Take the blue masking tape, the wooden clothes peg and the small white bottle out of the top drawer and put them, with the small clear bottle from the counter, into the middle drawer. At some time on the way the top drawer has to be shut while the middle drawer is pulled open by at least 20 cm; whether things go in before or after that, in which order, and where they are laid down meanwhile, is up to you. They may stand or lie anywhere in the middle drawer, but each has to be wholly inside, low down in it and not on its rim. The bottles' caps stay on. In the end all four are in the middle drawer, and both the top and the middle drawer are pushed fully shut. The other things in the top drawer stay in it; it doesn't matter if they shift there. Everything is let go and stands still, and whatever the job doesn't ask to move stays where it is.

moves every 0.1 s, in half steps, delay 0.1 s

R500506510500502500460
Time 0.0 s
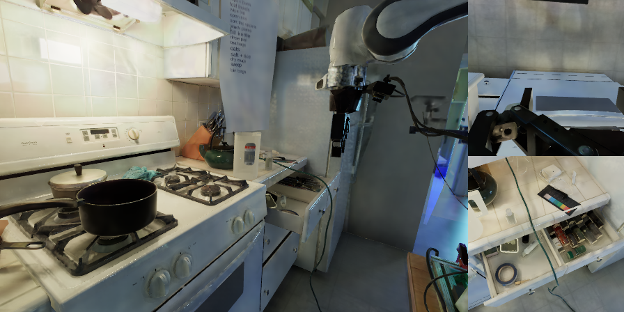C512 R570532396503600496450498413088e668446336

R502512521500502500460
R505532552502506500460
R506548580502510502467
R511572620504512501477
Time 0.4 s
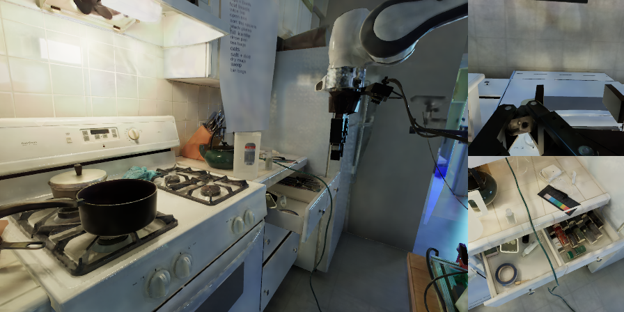C512 R570535400502600495448497415056e666445338

R514590645504514501487
R515602661504514499500
R514608667504514499500
R514608669504514499500
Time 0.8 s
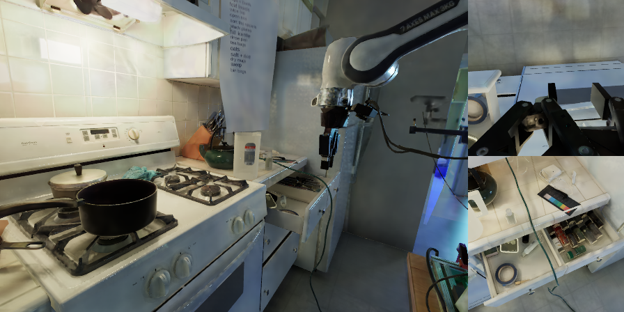C512 R573548421500600497440497420043e656443346

R509604672504514499500
R509602674506512499500
R507602676506512499500
R507604676504514499500
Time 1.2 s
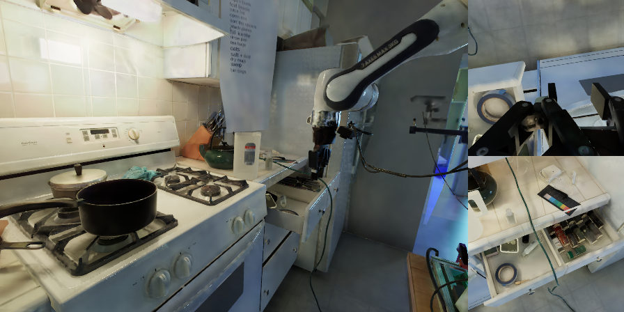C512 R575562444498600499433498426043e642444361

R505606674504514499500
R503608673502514500500
R501612673502514502500
R501616673502516502500
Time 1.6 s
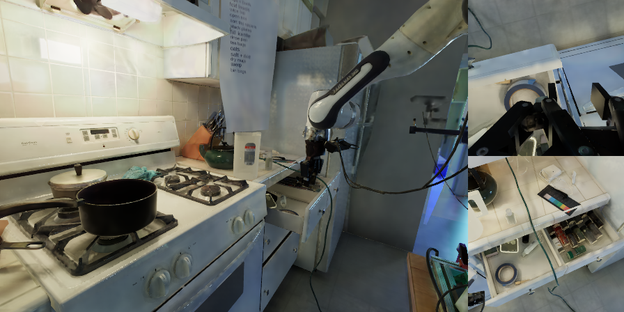C512 R577575464499600501427500432043e630449376

R501620673504516503500
R499622662504514503500
R497626652504512503500
R495622627504508503500
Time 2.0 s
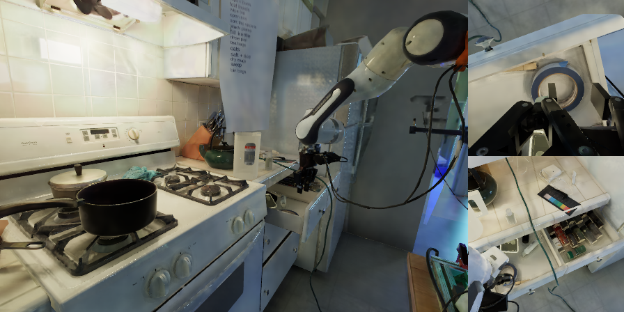C512 R580593489498600503420500440043e618463395

R491618606502506502500
R488604577
R485590558501502504500
R487566540
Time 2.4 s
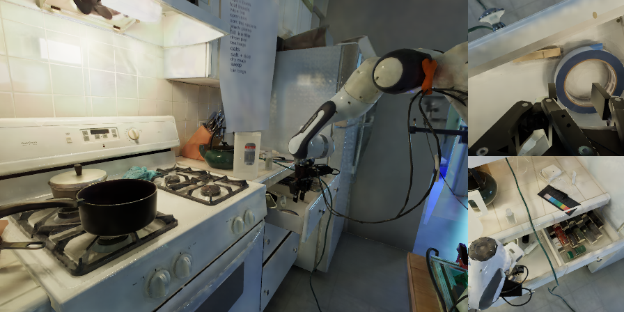C512 R580609501499600504418501443043e613475406

R487546526
R489524516
R492510513
R492504509
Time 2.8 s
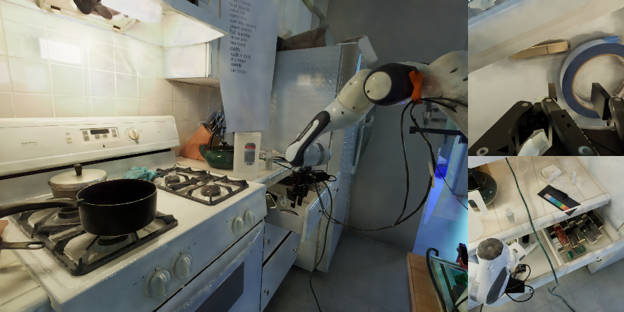C512 R579614503499600504418501443043e612481410

R495502507
R495504503
R495506503
R497506504
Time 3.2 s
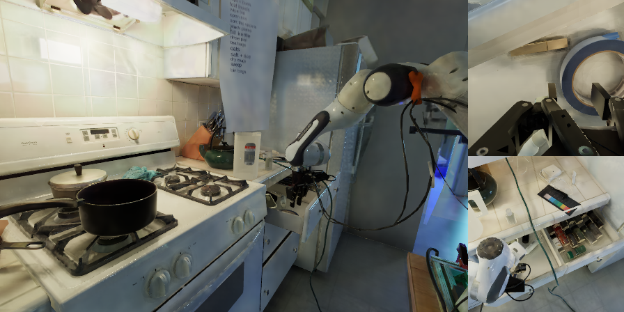C512 R579614504498600504418501443043e612481410

R499504504
hold
hold
hold
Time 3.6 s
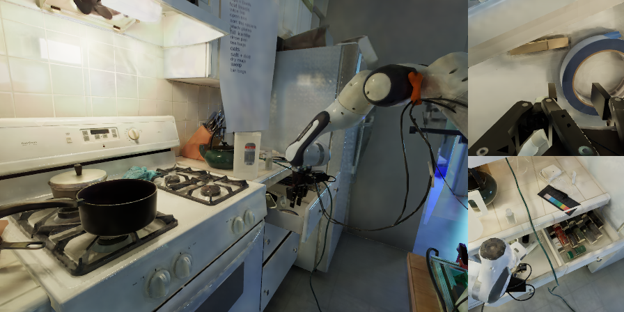C512 R579615504497600504418500443043e612482411

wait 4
R500508498
R500516500
R500532500
R500546502
R499550504
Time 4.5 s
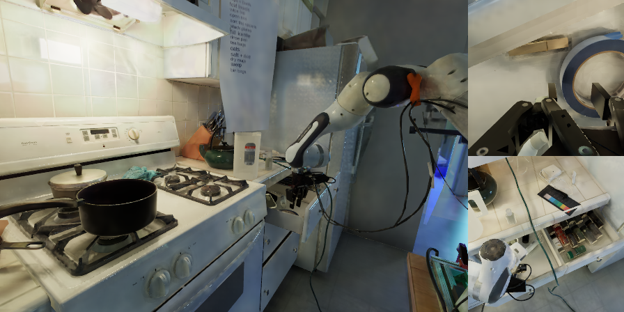C512 R579618504497600504418500443043e612483412

R499550506
R499542506
R497534506
R497524506
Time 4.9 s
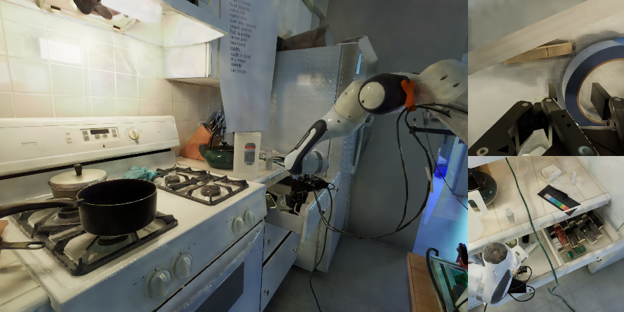C512 R579624504497600504418500443043e611487413

R497516506
R497508504
R499504504
hold
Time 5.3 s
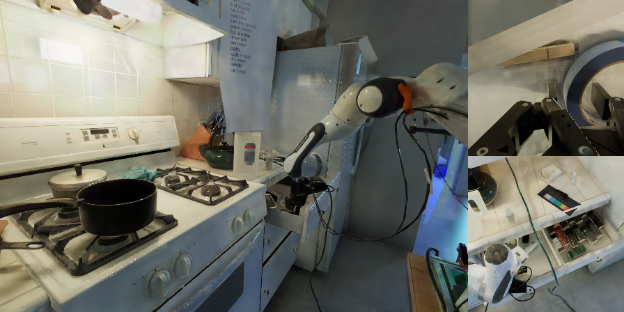C512 R579627504497600504418500443043e610489414

hold
hold
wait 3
R500500500500500500460
R500500500500500500460
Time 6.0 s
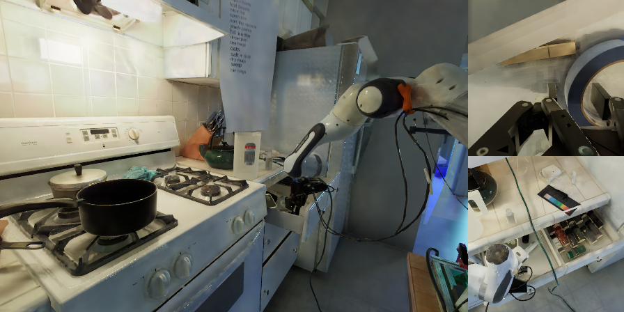C512 R579627505497600504418500443040e611489415

R500500500500500500460
R500500500500500500470
R500500500500500500480
R500500500500500500483
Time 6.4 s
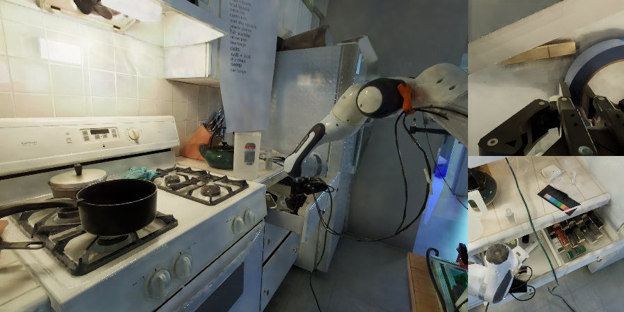C512 R578627505497600504418500443018e611489414

R500500500500500500483
R500500500500500500483
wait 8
R500488498
R500476498
R506444501
R509412504
R519370508
R531340508498502500490
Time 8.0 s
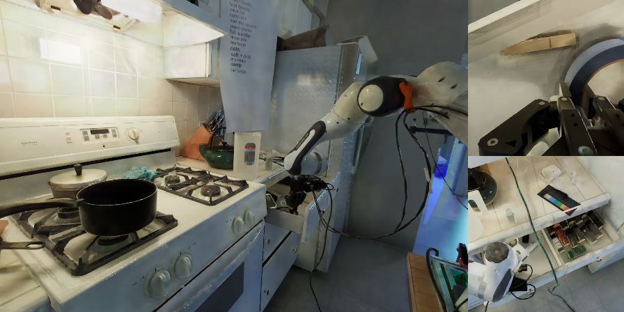C512 R578622507496600506418500443018e611487414

R528330483496502501490
R520330457494502501490
R498342408494500501490
R480350374492500501490
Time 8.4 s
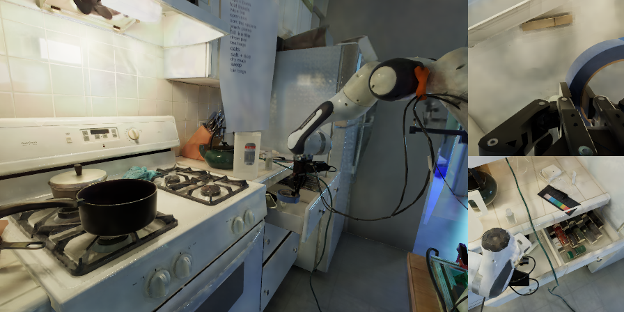C512 R578598509492599506417497444018e616474406

R457366344492500499490
R444378325492502497490
R429406320495502493490
R419430321496504491490
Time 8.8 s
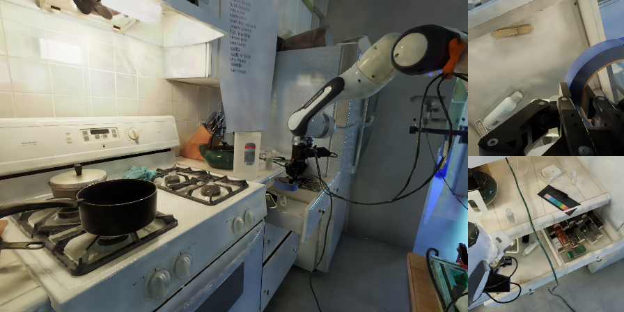C512 R566580491490599504419494442018e618462394

R407456329498506489490
R399472339498508487490
R395482351501508486490
R393486361502508486490
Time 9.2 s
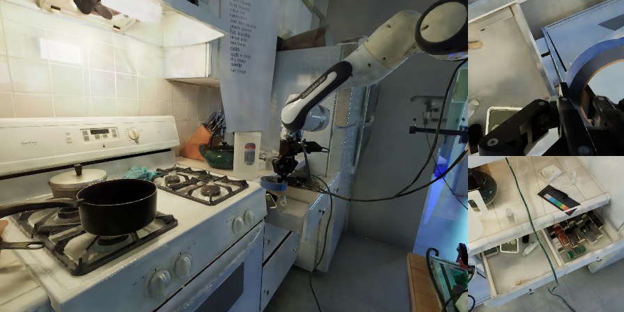C512 R547576468492600503419495442018e616456383

R392486369502508486490
R391482374502510486490
R387472382502510486490
R382462391504510487490
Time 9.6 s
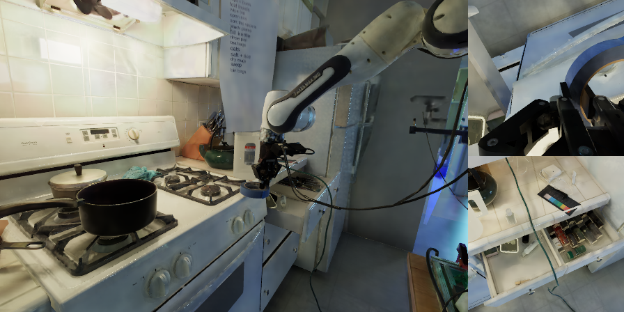C512 R527575448495600503418498442018e611456378

R378460401504510489490
R374462408504510491490
R380480419503510492490
R385494430503508494490
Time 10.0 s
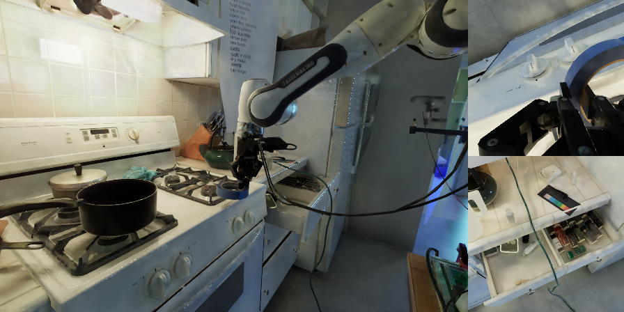C512 R507569430496600503418498443018e605458374

R396516445503508494490
R407528455505508495490
R425540466505510495490
R438546474505508495490
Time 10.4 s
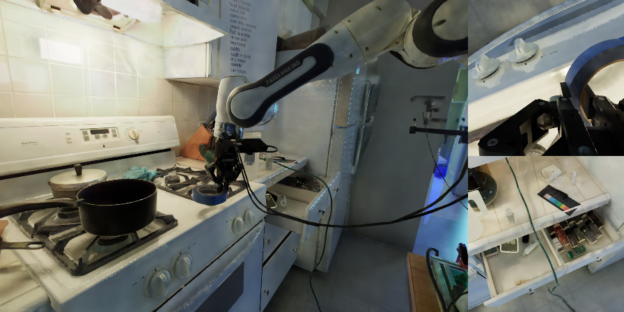C512 R491572420494600502417497444018e597464373

R459548489505508495490
R474546499505508495490
R487534506507508495490
R494524509507506497490
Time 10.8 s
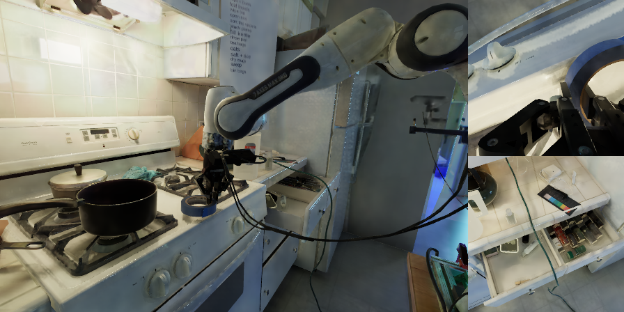C512 R486580418496600501417497444018e592469374

R497510508507506497490
R499500508509506497490
R501496506509506497490
R501494506509506497490
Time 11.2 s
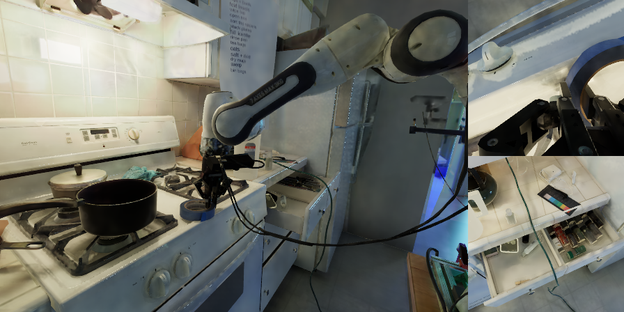C512 R486582418496600501417497444018e591470374

R501496506507506497490
R503496507507506497490
R503496505507504497490
R504498503505504497490
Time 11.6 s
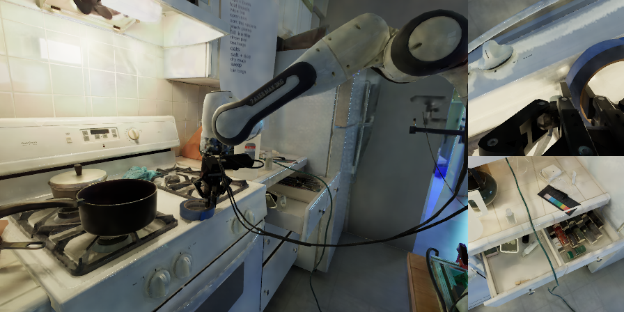C512 R485581418496600503416499446018e590470374

R504498503502502498525
R504498503500502498525
R504498503500500498525
R504498501500500498516
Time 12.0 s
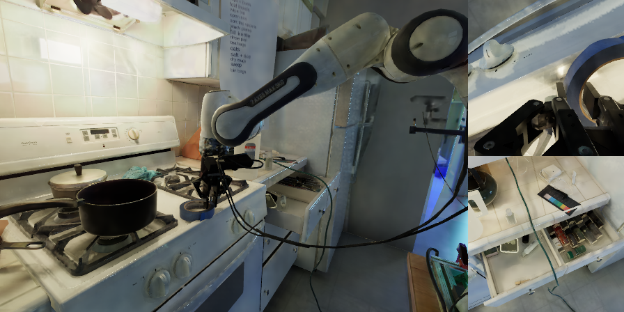C512 R485581419497600505415500447035e590470374

R504500499498500498507
R505500497
R505500497
R503500496
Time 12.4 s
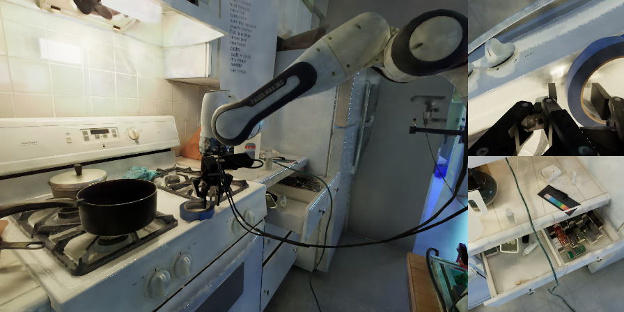C512 R486581419497600505415500447042e590470373

hold
hold
hold
hold
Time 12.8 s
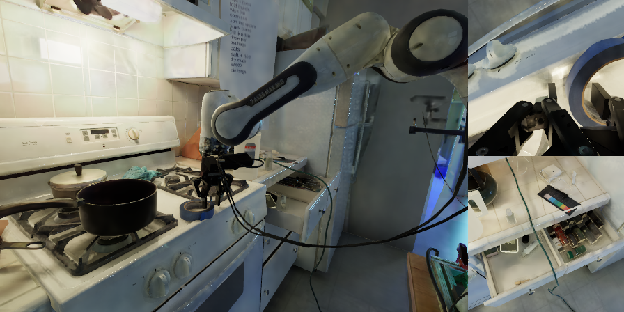C512 R486581419498600505415501447042e590470373

R500488498
R500474498
R515448507
R530424514498498500500
R572416541496494499540
R606416566492492497540
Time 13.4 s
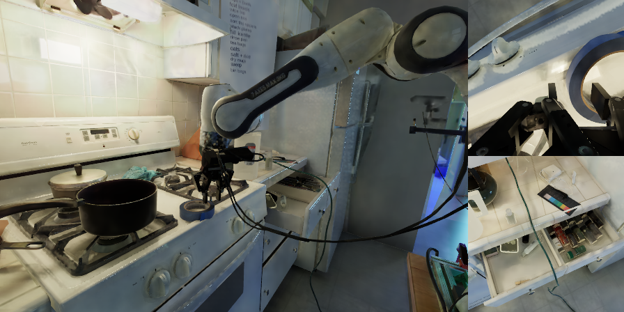C512 R487574421498600505415501447044e593468374

R644448591491488496540
R665480601489486496534
R671518600486486498525
R670540594486486498515
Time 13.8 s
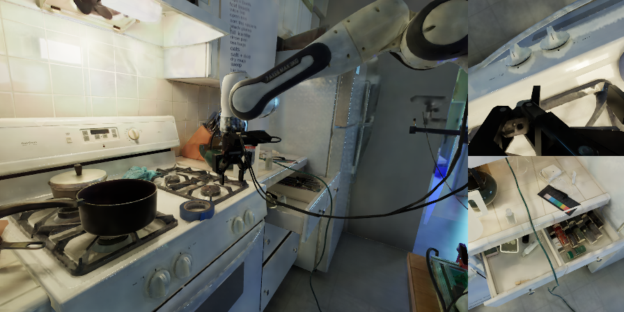C512 R508568438502600502417503444082e602462377

R662552590486486498507
R652556591488486500500
R643556595489484502500
R638556600491486503500
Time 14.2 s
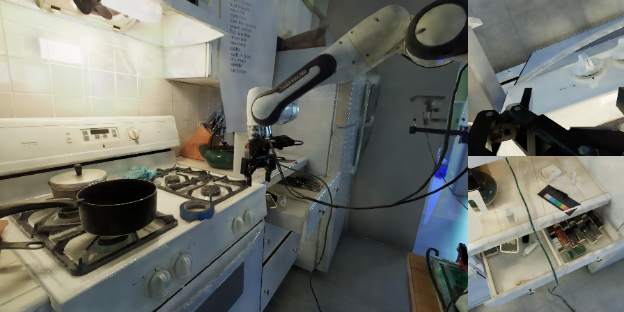C512 R533576454508600495420504440088e608461383

R633562607491486503500
R626570612491486503500
R619578617491486503500
R614584624491486503500
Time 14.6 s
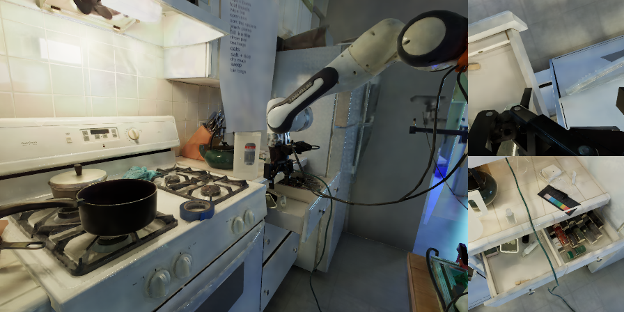C512 R555584470511599491423503436088e611464391

R606588631493488503500
R603590637494488501500
R598596632494488501500
R593602625494488501500
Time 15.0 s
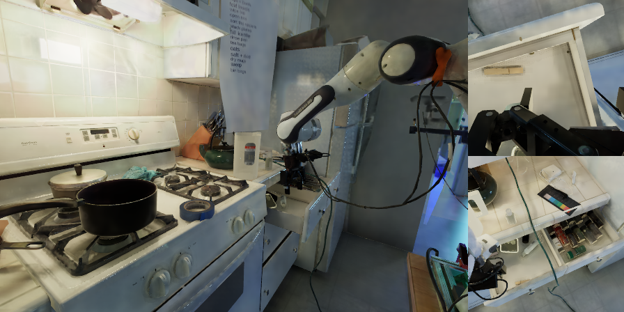C512 R575595488514598488425503433088e612472402

R577606601492488501500
R564610583494490501500
R542602558493492503500
R527592541495494503500
